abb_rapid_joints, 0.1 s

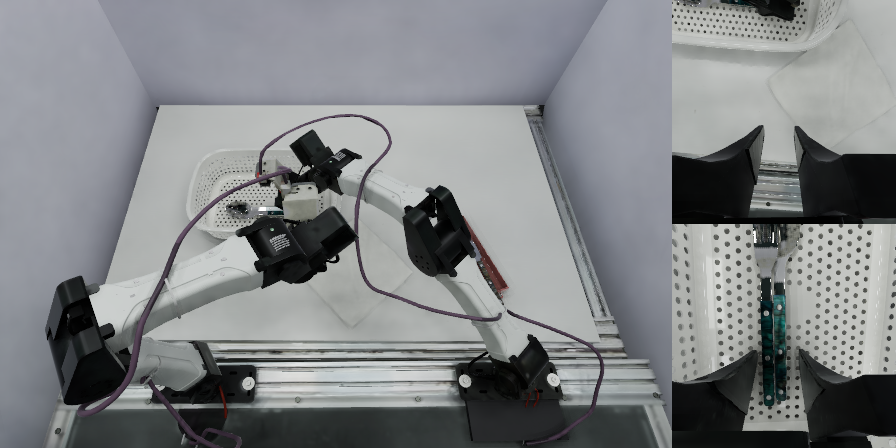R joints 42 150 131 -36 -28 -41, 410 153 24, 4 69 -72, 100 1 7, 45. L joints -58 78 65 -57 -35 -57, 213 105 161, 63 6 -77, 10 -100 0, 34. Camera -114 43 856, 50 -1 -87, -1 -100 0
T_ROB_R: MoveAbsJ [42.3,149.5,130.5,-36.3,-28.4,-40.8], vmax, fine, tool0;
T_ROB_R: g_MoveTo 45.2;
T_ROB_L: MoveAbsJ [-58.0,78.3,65.0,-56.6,-35.0,-57.0], vmax, fine, tool0;
T_ROB_L: g_MoveTo 34.1;

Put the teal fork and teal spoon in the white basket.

T_ROB_R: MoveAbsJ [42.3,150.2,135.6,-41.0,-28.3,-40.6], vmax, fine, tool0;
T_ROB_R: g_MoveTo 46.1;
T_ROB_L: g_MoveTo 33.6;
